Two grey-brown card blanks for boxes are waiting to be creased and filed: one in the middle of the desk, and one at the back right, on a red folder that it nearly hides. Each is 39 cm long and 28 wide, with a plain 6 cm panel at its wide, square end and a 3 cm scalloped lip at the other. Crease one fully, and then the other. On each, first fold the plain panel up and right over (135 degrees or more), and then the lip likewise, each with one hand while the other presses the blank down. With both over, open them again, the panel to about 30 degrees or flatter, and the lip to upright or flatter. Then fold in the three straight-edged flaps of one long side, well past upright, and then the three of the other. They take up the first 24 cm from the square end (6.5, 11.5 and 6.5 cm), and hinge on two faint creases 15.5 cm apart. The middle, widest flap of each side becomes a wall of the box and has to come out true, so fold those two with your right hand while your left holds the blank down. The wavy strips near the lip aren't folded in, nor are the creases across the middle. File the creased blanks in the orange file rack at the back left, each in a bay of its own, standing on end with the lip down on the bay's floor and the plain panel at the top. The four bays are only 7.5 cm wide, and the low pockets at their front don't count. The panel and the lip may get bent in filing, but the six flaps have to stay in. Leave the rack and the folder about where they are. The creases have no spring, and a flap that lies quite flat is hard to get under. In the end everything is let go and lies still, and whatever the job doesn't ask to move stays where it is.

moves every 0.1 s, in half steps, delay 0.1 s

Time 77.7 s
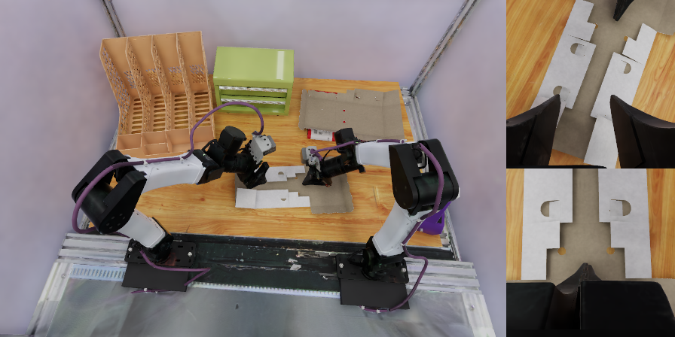C560 R542718359419558498497500600000 L511701360575558531543492410064

R507520484 L473480511499442472500
R509520484494500496500 L466486510501442472500
R509520482494500496500 L462492510501442472500
R509520482492502496500 L460498510501442472500
R509520482492502496500 L459498512501440472500
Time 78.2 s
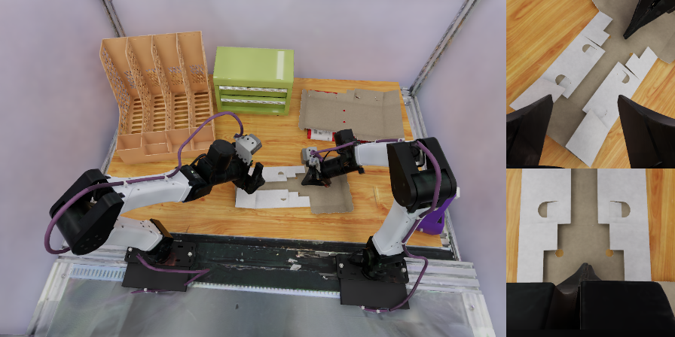C560 R542719359417556498497499600000 L505697358570549552566483427073

R509520482492502494500 L457498512503440470500
R509520484492502494500 L455496512503438470500
R509520486492500492500 L453496512503438470500
R509518486492500492500 L453496512503438470500
R509520484492500490500 L448498511503438470500
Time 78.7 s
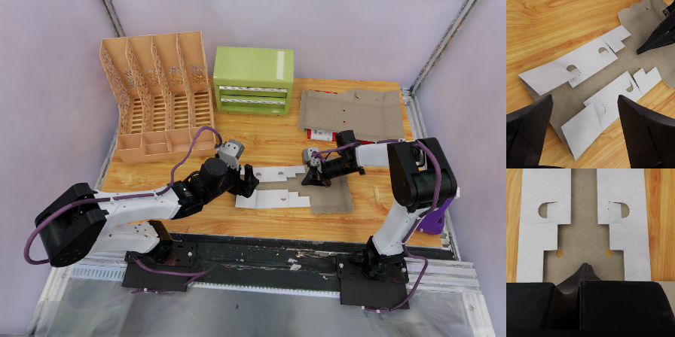C560 R542719359416554499497498600000 L499697356558541571582472449073

R509520484492502490500 L444502509503436470500
R509518486492502490500 L442502509501436472500
R509520486492502490500 L440504509501434472500
R509520486492502490500 L438510509501434472500
R509518486492502490500 L436530505499434476500
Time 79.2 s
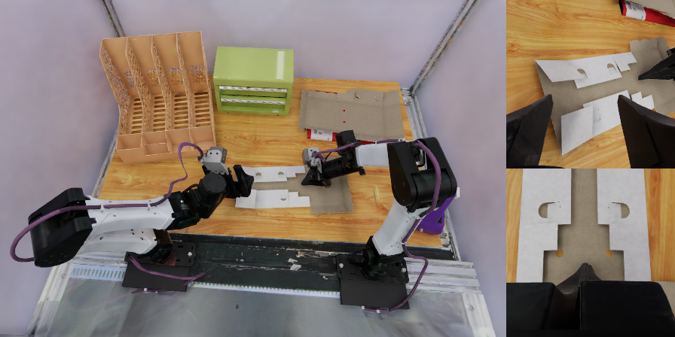C560 R542719359416554499497498600000 L493694355540532586587457475073

R509520486492502490500 L438546505497434480500
R509520486492502490500 L454560508497448488500
R509520486492502490500 L466566510500462496500
R509518486492502490500 L477558511504476498500
R509520486492502490500 L484540509506482494500
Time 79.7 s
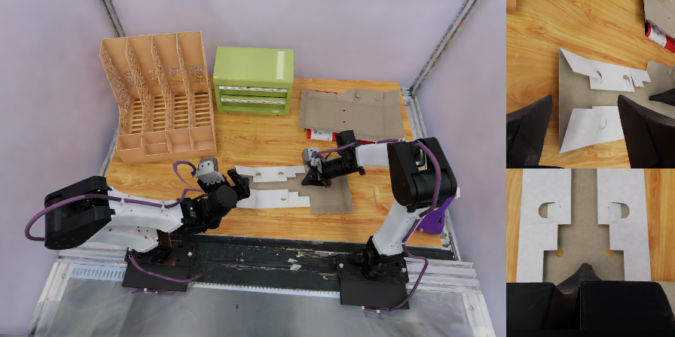C560 R542719359416554499497498600000 L489702355520533592587450499073

R509520486492502490500 L490524508508488492500
R509520486492502490500 L492516508508490494500
R509520486492502490500 L490518506508490496500
R509520484492502490500 L486522505506490498500
R509520486492502490500 L484524503504492500500
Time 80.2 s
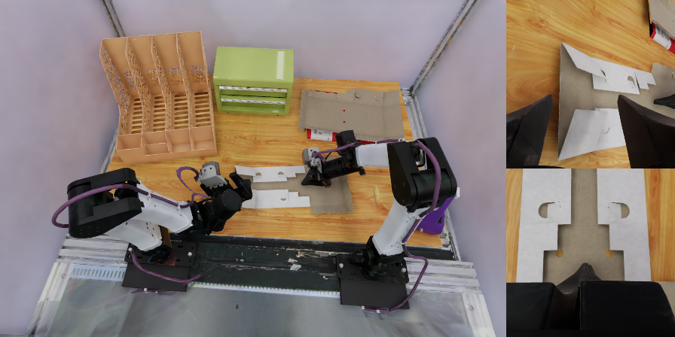C560 R542719359416554499497498600000 L490707356518532593585448501073

R509520484492502490500 L484524503504492500500
R509520486492502490500 L482522503504492502500
R509520486492502490500 L480518503504492502500
R509520486492502490500 L478512503504492502500
R509518486492502490500 L476510503504492502500
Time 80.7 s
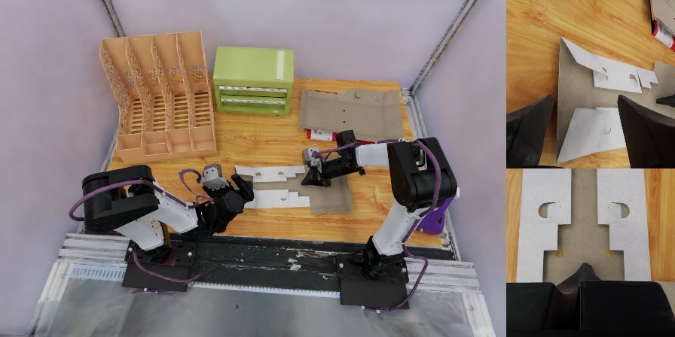C560 R542719359416554499497498600000 L491709356518531593585447501073

R509518486492502490500 L476512501504492504500
R509520486492502490500 L474512501504492504500
R509520484492502490500 L478512501504492504500
R509520486492502490500 L486506503502494502500
R509520486492502490500 L494500502
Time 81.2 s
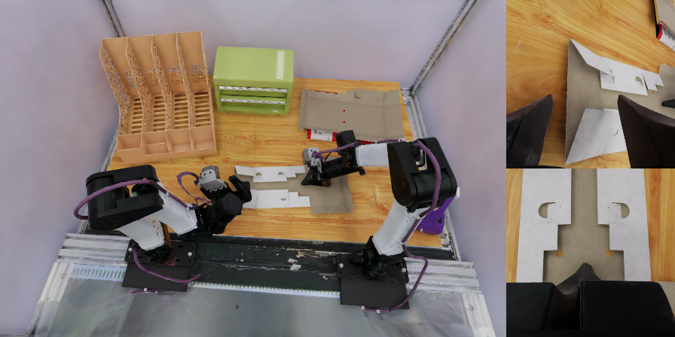C560 R542719359416554499497498600000 L489710356515530594585448503073

R509520486492502490500
R509520486492502490500
R509520486492502490500
R509520486492502490500
R509520486492502490500
R509520486492502490500 L518512497500498500500
R509520484492502490500 L536524494500496500500
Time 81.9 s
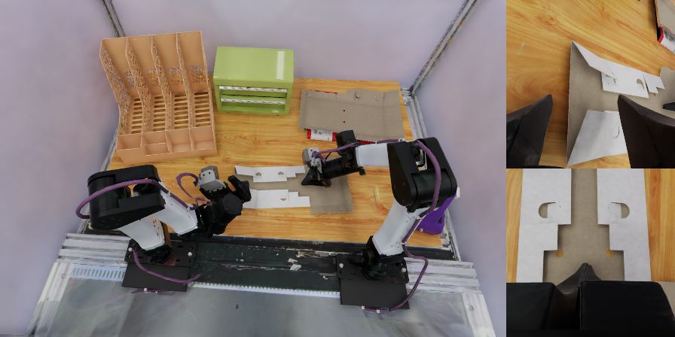C560 R542719359416554499497498600000 L488710356514530594585447504073

R509520486492502490500 L548520496
R509520486492502490500 L556500501
R509520486492502490500 L544484506504494502494
R509520486492502490500 L528490505505494516494
R509520486492502490500 L516498503505494530489
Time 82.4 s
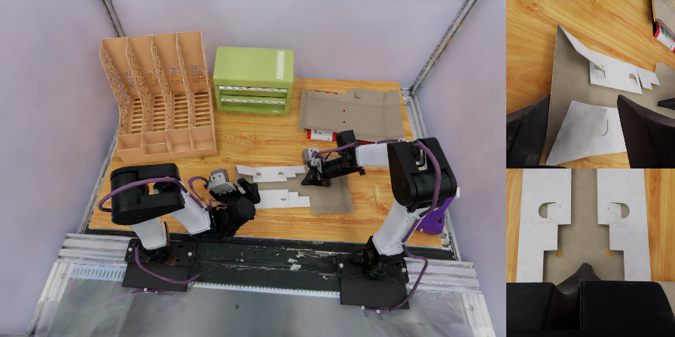C560 R542719359416554499497498600000 L496712355513529595585447504070

R509520486492502490500 L508504502506494536493
R509520486492502490500 L506504502506494540488
R509520486492502490500 L504504502506496542488
R509520486492502490500 L504502504506496544488
R509520486492502490500 L502502502508496546488
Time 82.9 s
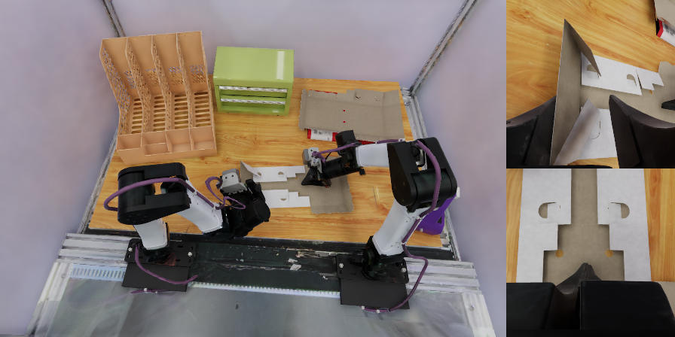C560 R542719359416554499497498600000 L500711356507527596591458505051

R509520486492502490500 L508504502511496556488
R509520486492502490500 L512506501513496563488
R509520486492502490500 L506508502513496565488
R509520486492502490500 L494508502513496565488
R509520486492502490500 L484504503511496552488
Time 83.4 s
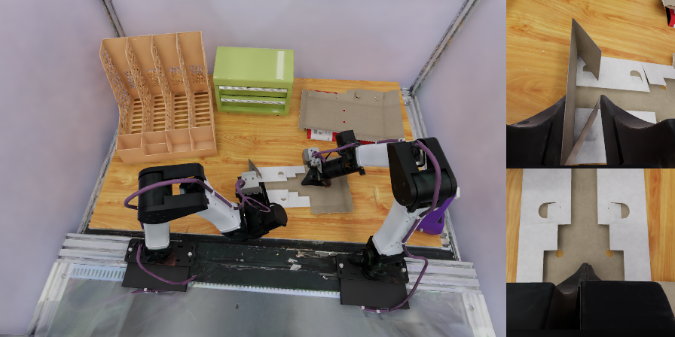C560 R542719359416554499497498600000 L504711356499522598598482505031

R509520486492502490500 L486500503508498538488
R506502490492502490500 L490496502505498524488
R504488494492502490500 L494496500503500518489
R504478496492502490500 L496498500503500516491
R504470500494502490500 L496498500501500514493
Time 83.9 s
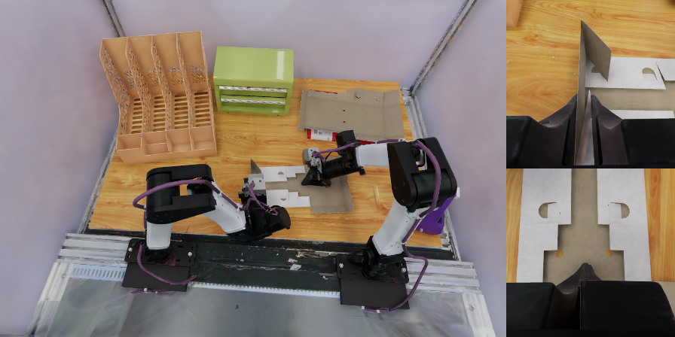C560 R542719359416554498497498600000 L502712356496519598600495506010

R502464506496502490500 L498498500501500512495
R499460512500502494500 L498500502500498508495
R497454516 L498500500500498506495
R493448520506500498500 L498502500500500502495
R489442525508500500500 L498500500500500498504
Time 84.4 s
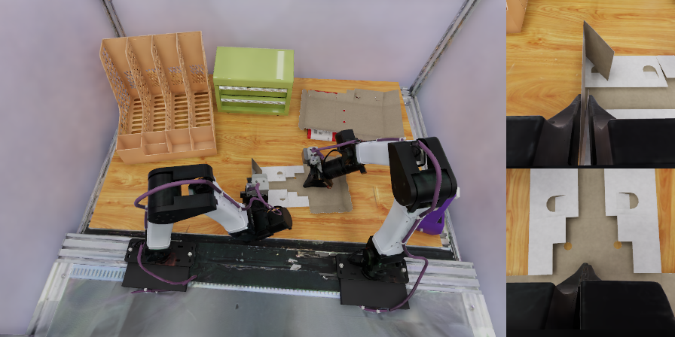C560 R543718357418558495498505600000 L502712356494518598600502506006

R489440527510500500500
R489448523510500502500
R489454519508500502500
R489458519508500502500
R489460519510500502500
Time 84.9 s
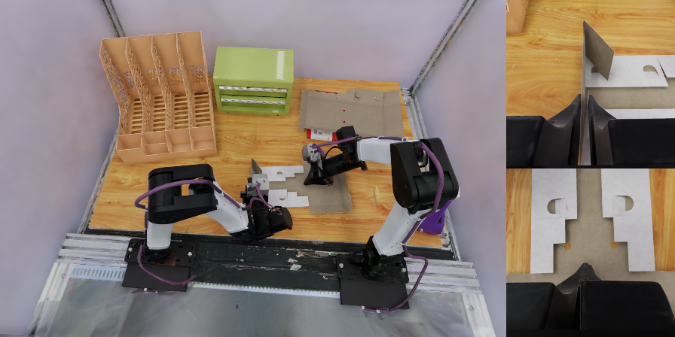C560 R543716358419558495498506600000 L502712356494518598600502506006

R489460521510500502500
R489460521510500502500
R489462521510500502500
R493474512506500502500
R498492502
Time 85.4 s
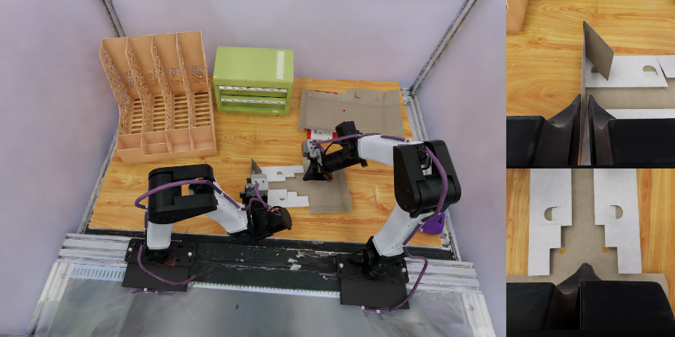C560 R542711361418558498498501600000 L502712356494518598600501506006

R500504498
R502506498
R500506498
R500506500
R500506500
R500506500
R500504500
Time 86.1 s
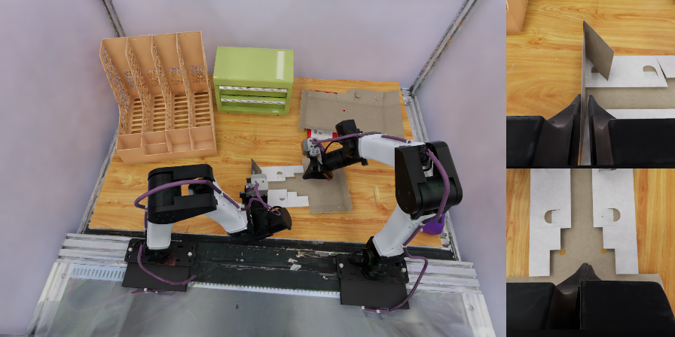C560 R542710361418558498498501600000 L502712356494518598600501506007

R500504500
R500506498
R500504498
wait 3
R516480499498514492538 L498484506
R532458498493530484538 L494468510
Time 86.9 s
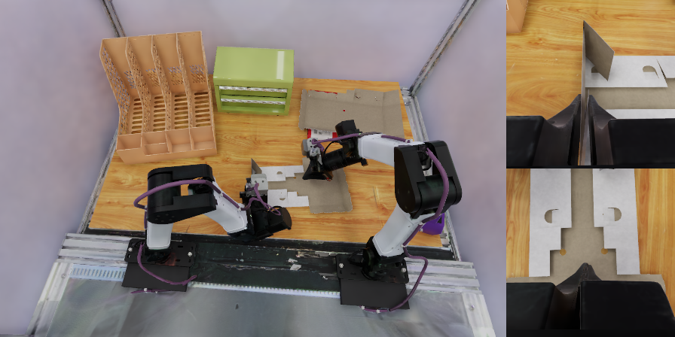C560 R542711361418558497498502600004 L502711356494518598600500506007

R550434500491544480530 L491434520
R562416497491552478500 L489412527
R566430495489550481500 L486406533
R568450497483548483500 L485412531498502508500
R564460499483544485500 L487424529497504512500
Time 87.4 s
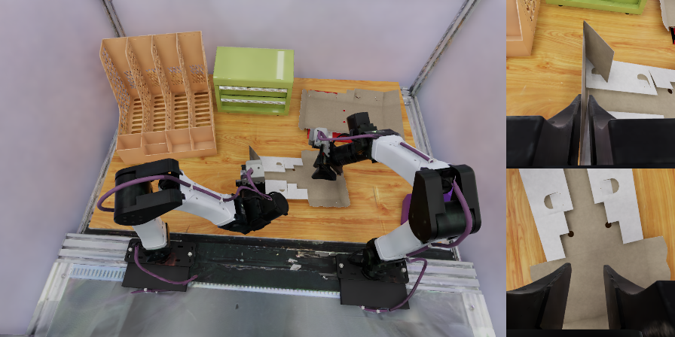C560 R548699360426566512520504598038 L500696360494516598600494507007

R548470504487532489500 L493456518495504514500
R544468508491532488500 L497450520495504514500
R543466512493532488500 L501438524494504510500
R549464518493536488500 L501418530496504508500
R539466516498530490500 L503432524498504504500
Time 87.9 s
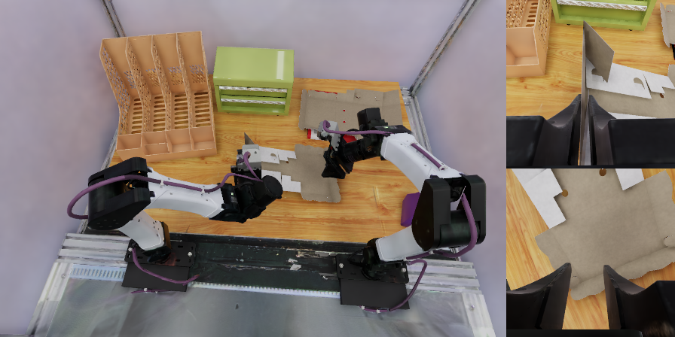C560 R556696360434573519539512591038 L497684364493517598600499507007

R537470520498530490500 L503432522496506504500
R537474520496532490500 L503434522496506508500
R541472526494536490500 L501420530494506508500
R535476522498530492500 L505434524496506504500
R533482522496532492500 L503432524496506504500
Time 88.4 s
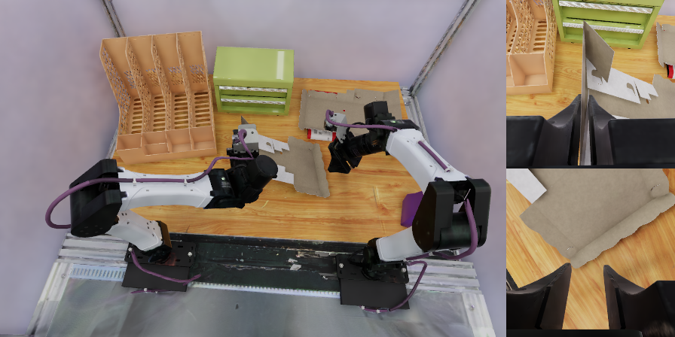C560 R561692363441577525554514583038 L495670368493516598600498508007

R531490521492534492500 L501434522496506506500
R533490524492538490500 L499420528498504506500
R529490525496530492500 L503432524
R529494525492532492500 L501428524
R531494527490534494500 L501428524498504506500
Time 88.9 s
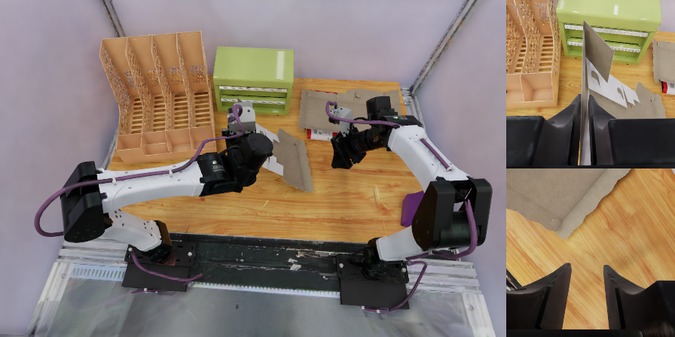C560 R564691365449581529567516573038 L493657372492516598600498508007

R534492530488538495500 L499414530498504506500
R529492525492530496500 L503430524
R529494523492532496500 L503434522498504504500
R529494523490532496500 L501434524496506506500
R533494528488538497500 L499416530498504504500
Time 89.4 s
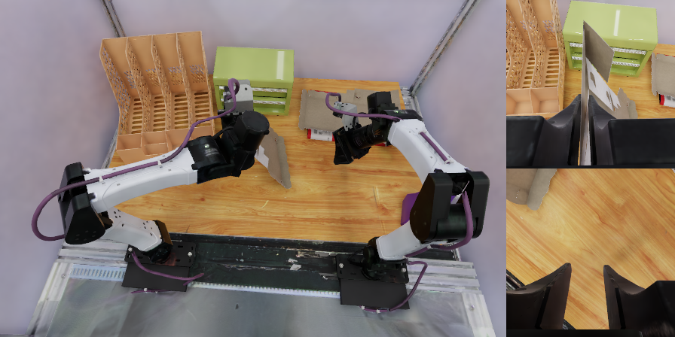C560 R567691368455584530578520560038 L491643376491515598600499509007

R529492525492530496500 L503434526
R529494523494532498500 L507442526498504506500
R529492523496534500500 L509448528494506510500
R531492528496538502500 L508430534496506508500
R527492527498532500500 L509444528496506506500
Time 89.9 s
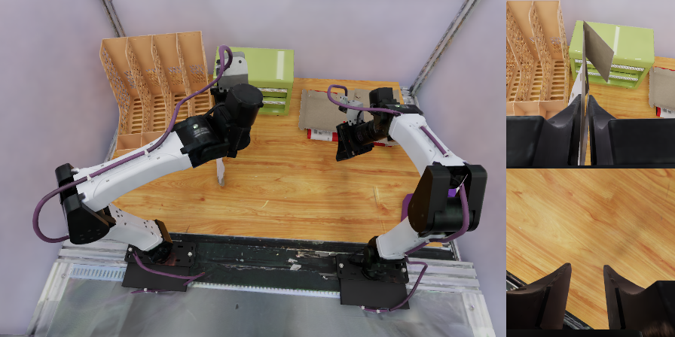C560 R570691371460587530586524544038 L489628380490514598599498511007

R527490529500532502500 L507444526498506506500
R526490531504534504500 L507444528496506508500
R530488537504540506500 L506430536496504508500
R528488535506532504500 L507446530496506506500
R526490535506534504500 L491452524496506506500
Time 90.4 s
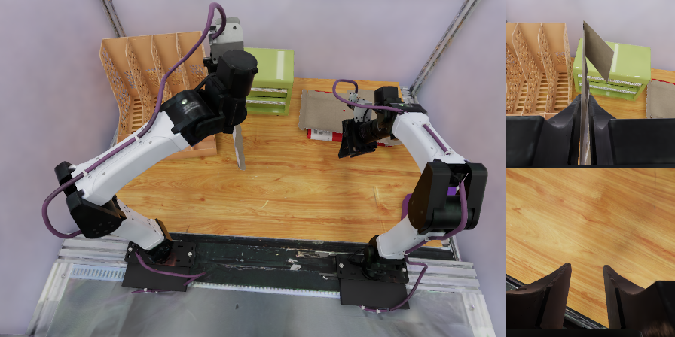C560 R572691373463587533592529527038 L486613384488513599599497512007

R526492535508536504500 L477458521496506508500
R530492539508540504500 L467446526496506506500
R532494538508542504500 L453452518498506504500
R532496534506544506500 L443470513498506504500
R532498532506544506500 L434490505496508506500
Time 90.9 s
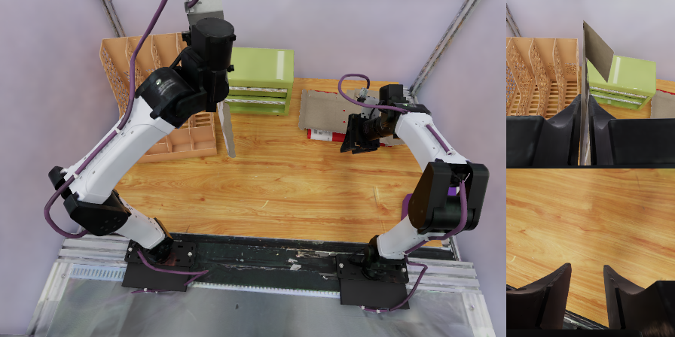C560 R575690377467586540594532509038 L477603387486512598599498515007

R527500525506534504500 L456494502498510506500
R527502523506534504500 L454496498500510504500
R527500523508536504500 L454502500500510504500
R529498525508542504500 L442510505498510504500
R527496523510534502500 L460504508500508502500
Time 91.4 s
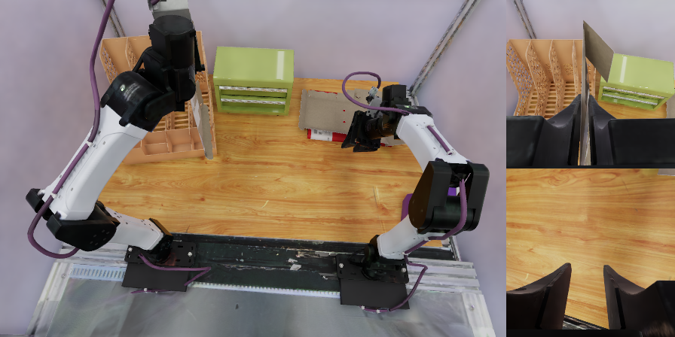C560 R577691380472585545593536491038 L461602385484513598599500516007

R529490525512536501500 L462498504502510500500
R529486527514538501500 L460498504502512502500
R531486527514542503500 L446504507500512502500
R529482523514534501500 L460500508502512502500
R529482525514534501500 L466496506504514502500
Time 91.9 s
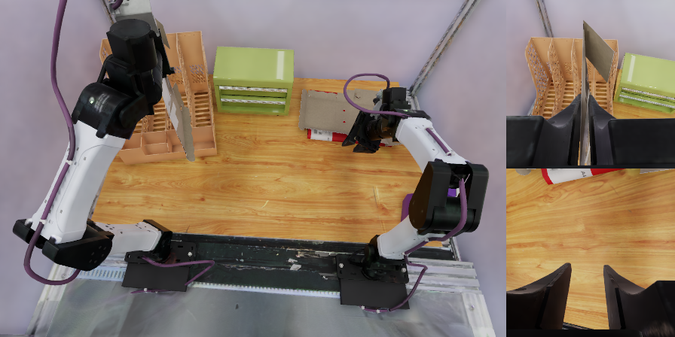C560 R578693382478584549589539474038 L445602383480513597598500520007

R531482525514538501500 L466500508502516502500
R531484525514542503500 L450502510502516502500
R529484521514534501500 L465496514502514502500
R529482523516534501500 L473496511504518502500
R529482523516534499500 L479496515504520502500
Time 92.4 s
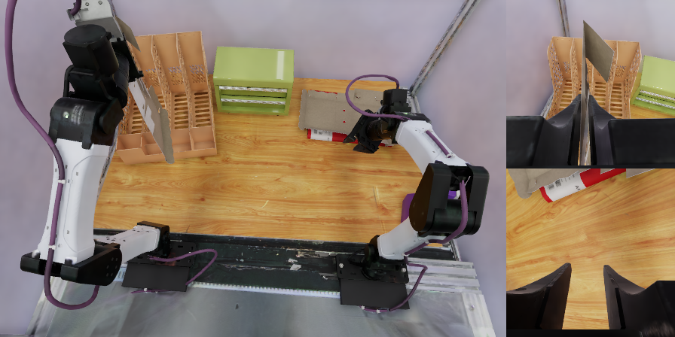C560 R580693384483583553581542460038 L431603380477512597597499523007

R529482521516534499500 L469498516502518502500
R527482521516532499500 L471492515504516502500
R523482519516528497500 L489490517504520502500
R523482519516528497500 L497490518504520502500
R521482517516526497500 L499490516506518504500
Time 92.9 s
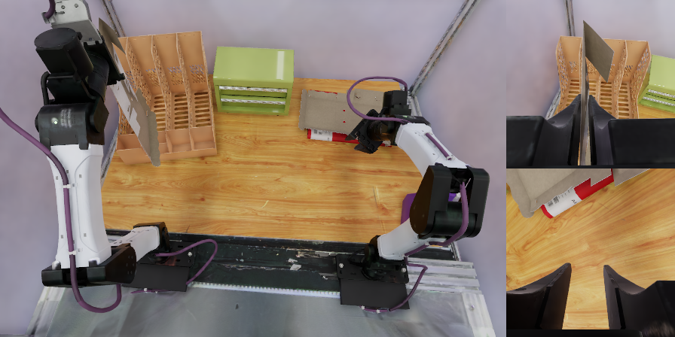C560 R582693386490582556574544449038 L422604379478513597597499522007

R521482517516524497500 L499490516506516504500
R519480517516522497500 L499490516506514504500
R517480517516522497500 L497486518508512504500
R515480515516520497500 L495484518508512504500
R515482513516520497500 L493484518508510504500
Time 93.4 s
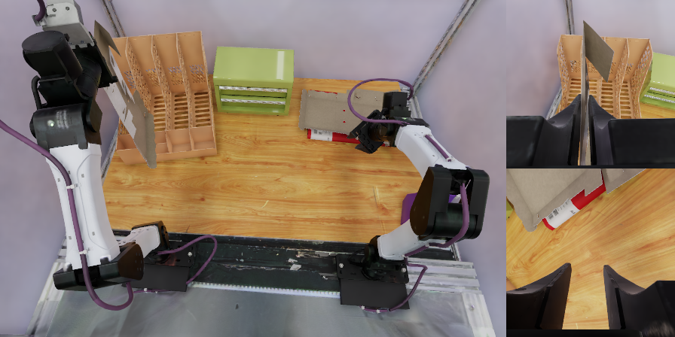C560 R584693387496581559567546441038 L419605379480514597598498520007

R515482513514516495500 L497480520508510504500
R515480511514514495500 L503478520508512504500
R513480511514510495500 L507480522508512506500
R513480511514508495500 L507480522508510506500
R510480509512506493500 L507480522508510506500
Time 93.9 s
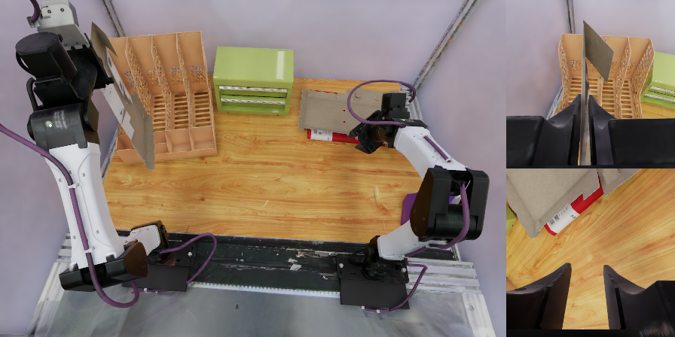C560 R584693388499580559563547438038 L417605378481514597598498520007

R510482509512506493500 L507480522508510504500
R510482508512504495500 L505480520508508504500
R506488506508502496500 L503482516508506504500
R504496504 L500484508506502504500
R504502504 L500486500
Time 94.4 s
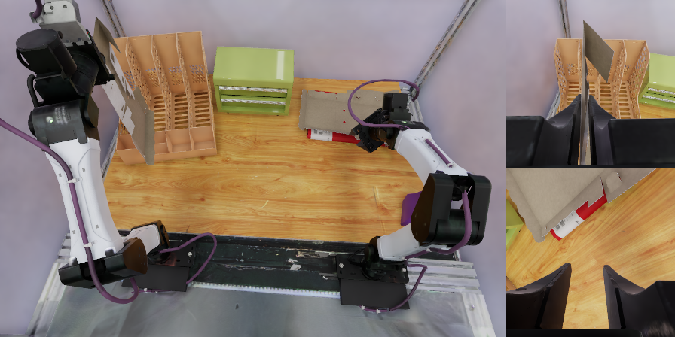C560 R585690389502577564563549439038 L418604381485512598599499515007

R502504502 L498492498
R500504500 L498496496
R500504500 L500496496
R500504498 L500498496
R500504500 L500498496
R500504498
R500504498
R500504498
R500504500
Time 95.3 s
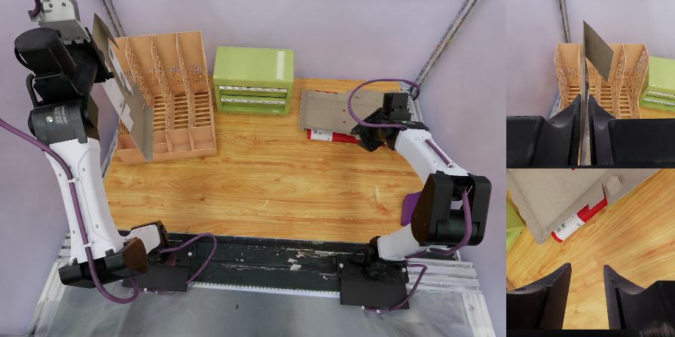C560 R585690389503577564563549439038 L418603381485510598599500515007

R500504500
hold
hold
hold
hold
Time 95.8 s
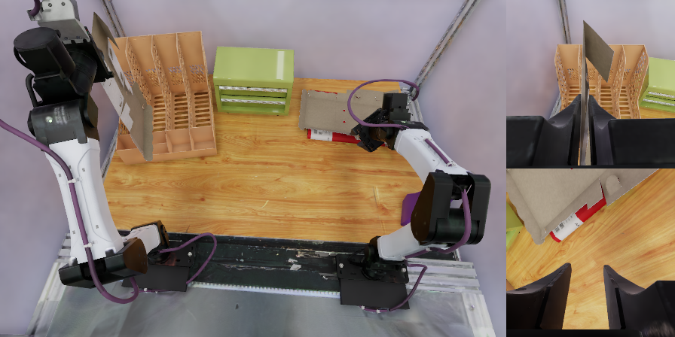C560 R585691389503577564563548439038 L418602381485509598599500515007

R502498504504516504500 L499504522
R506500510506532506500 L498504546
R511502511510544508500 L496504576
R511504513512548507500 L495502596
R513506511512546505500 L491500597
R515502513514548505500 L487496597
R517500515516550503500 L486486591508498500500
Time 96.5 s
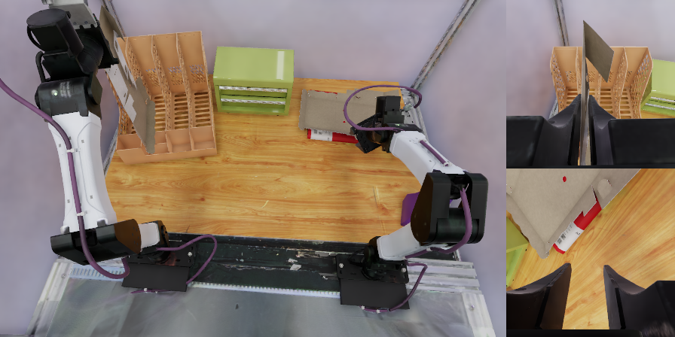C560 R586692390513576564548551429038 L417606395485515598599500515007

R517504511514548503500 L490472583512498501500
R519508511514548503500 L490474589512500499500
R521512511516550503500 L491484593510500500500
R518516509514548501500 L490488589508500500500
R518520509514550501500 L492510584508500500500
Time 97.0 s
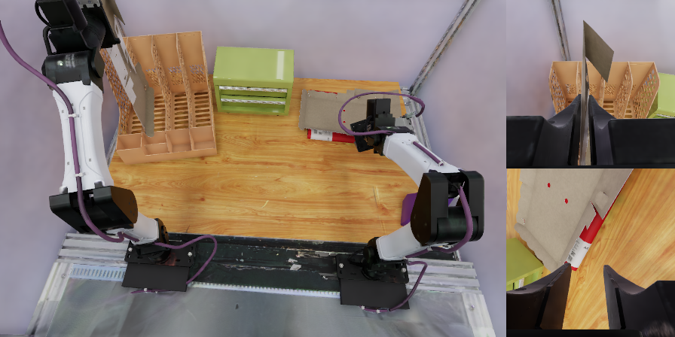C560 R587693392527572564530557423038 L414604410484513598599500516007

R519518511516554499500 L494530578506500500500
R520514509514548499500 L497528560508500500500
R520516509514550499500 L498550550504500498500
R524514509516554497500 L498578544
R522510509516548497500 L500576538498500498500
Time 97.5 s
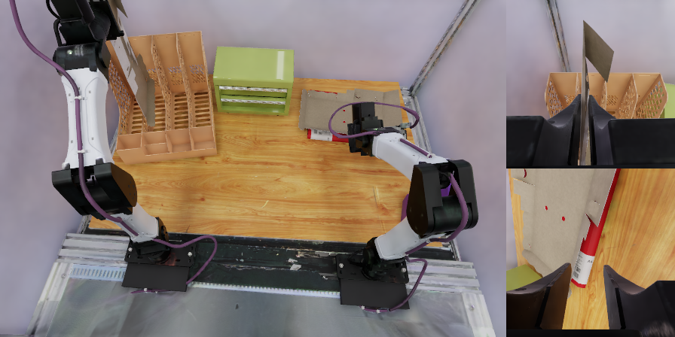C560 R588697394541570559511560421038 L412609421484512598599500516007

R519506513518550495500 L502582536498500498500
R521496515520550495500 L502568534502500498500
R519492515518546495500 L502562532
R521498517514536495500 L501562528498500498500
R523504515510524494500 L501554528
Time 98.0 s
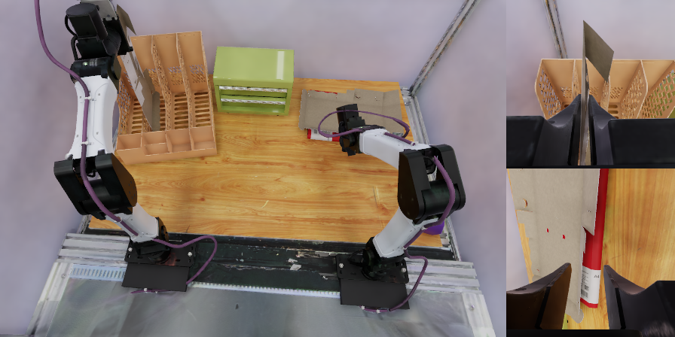C560 R588702396554567551493565424038 L412624425484516597599500516007

R521502513508516494500 L503544524
R519504517506512494500 L503548522496500498500
R517502523508510494500 L505544520494500496500
R517502527510510494500 L505540520494500496500
R517500525510508496500 L505534516
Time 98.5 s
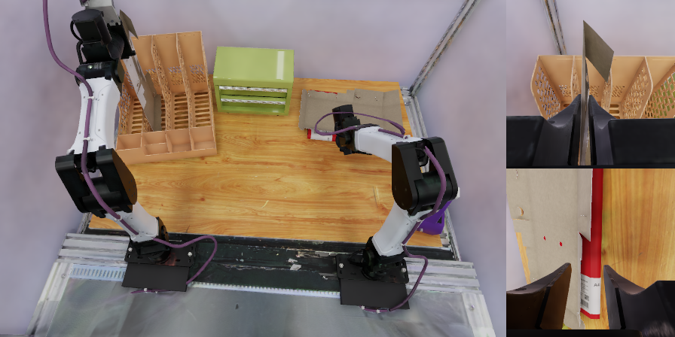C560 R589706398557566549490564424038 L411628427484517597599500516007

R517496525510508496500 L505528514
R519492525510508496500 L504522510
R519494525508508496500 L504522510
R519498523506508494500 L504522510
R519496519506508494500 L504522510
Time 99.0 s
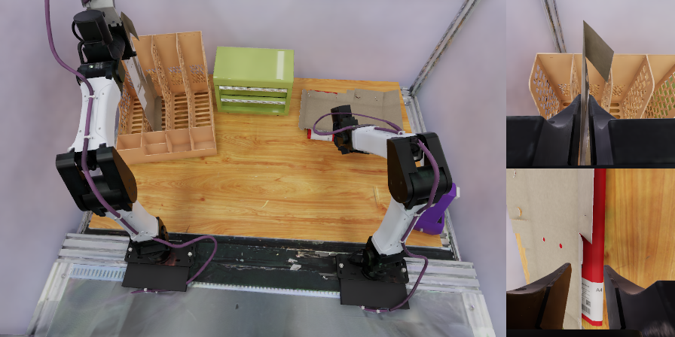C560 R589709401557566549489565425038 L411630428484518597599500516007

R519492515506508494500 L504520510
R518486509506508494500 L504518506
R518484509506508494500 L502512504
R518484509506508494500 L500506500
R520484507506508494500
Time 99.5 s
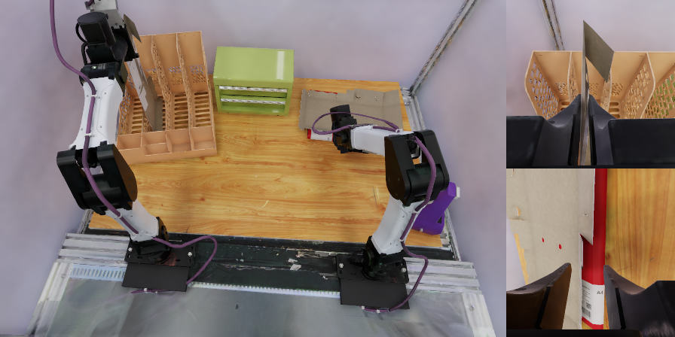C560 R589709402557566549489565425038 L412632429484519597599500516007

R518488505506506496500
R514492501504506496500
R508496500
hold
hold
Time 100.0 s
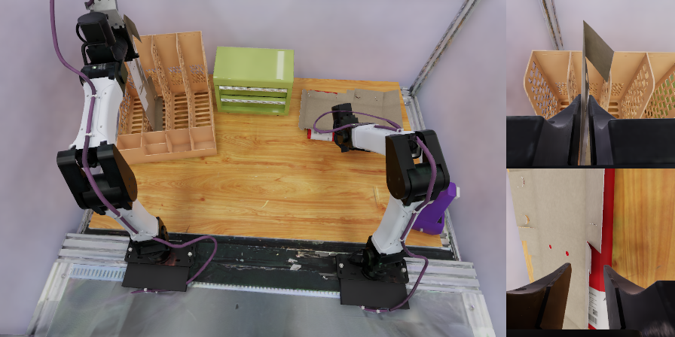C560 R591708403561563549489567427038 L412632429484519597599499516007

hold
hold
hold
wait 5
R498506504 L500500500500500500524
R500510510500498502500 L500500500500500500524
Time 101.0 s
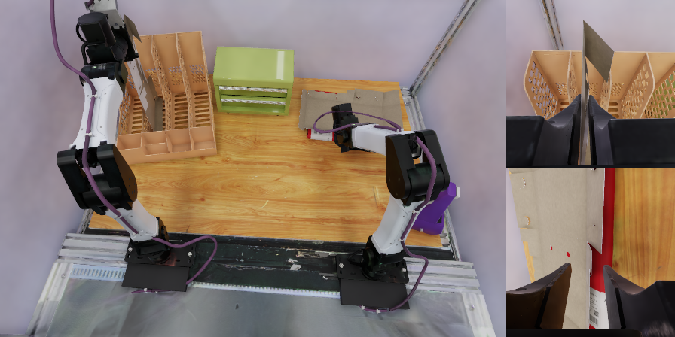C560 R592708403561563549488568427038 L412632429484519597599499516008

R503514514 L500500500500500500519
R503518516
R505518518500498504500 L503478482
R507516520 L506454462
R505510520 L506450458
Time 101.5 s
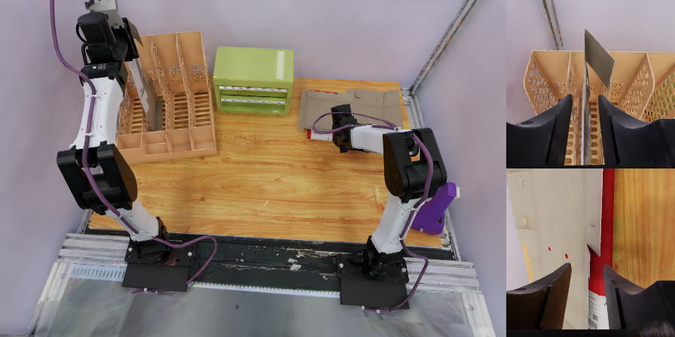C560 R592710405561562549488568428038 L412632429484520597599499516030

R501512520500494506500 L509432441
R499512522500494506500 L511416433
R499508520498494506500 L510412427
R497506516498494504500 L510414425
R495504512498494504500 L507436442
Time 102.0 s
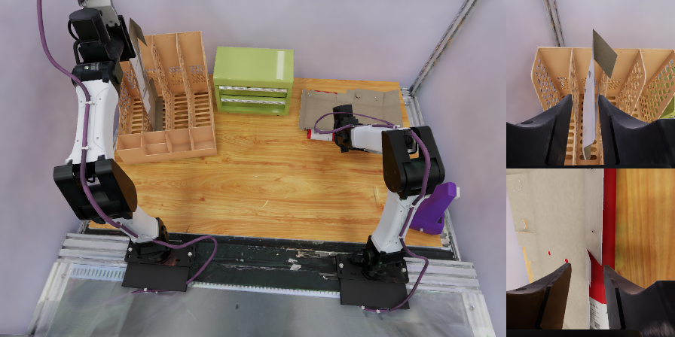C560 R593712407561562549487569429038 L413625421484520597599499516030

R494502510498494504500 L509460443
R494504508498494504500 L507480446
R496504508498494504500 L507490444
R496504508 L507496446
R498502506 L506502454
